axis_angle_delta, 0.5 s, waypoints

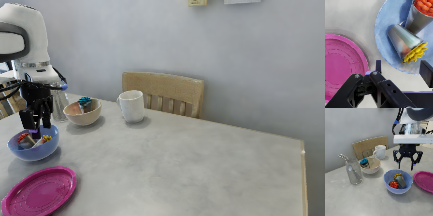R 557 142 110, -14 12 -98, 85 53 -6, 59. Camera 283 -465 431, 76 46 -45, 49 -87 -8

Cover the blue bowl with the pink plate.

position: -3.1 -8.6 -2.1; rotation: -0.46 -0.47 -0.76 15.9; gripper: 4.2
